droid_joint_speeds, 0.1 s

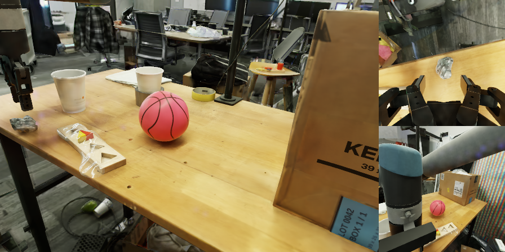R joints -163 -67 91 67 -270 28, 367 250 80, 0 0 -100, 20 98 0, 56. Camera 115 -371 312, 76 48 -44, 56 -83 6

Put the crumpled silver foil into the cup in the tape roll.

[0.03, 0.06, 0.12, -0.18, 0.00, 0.23, 0.34]
